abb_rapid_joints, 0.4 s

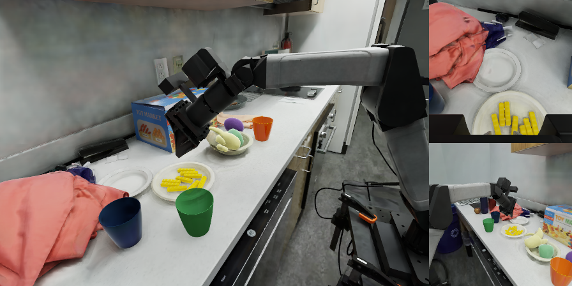R joints 8 120 119 -37 -3 -1, 556 81 119, 76 15 -63, 18 -98 -1, 30. Camera 288 473 374, 37 -81 -45, -92 -39 -5
MoveAbsJ [7.6,120.4,118.5,-37.2,-2.5,-1.3], vmax, fine, tool0;
g_MoveTo 29.7;

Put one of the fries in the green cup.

MoveAbsJ [7.9,125.1,116.3,-36.8,-4.7,-3.8], vmax, fine, tool0;
g_MoveTo 29.8;
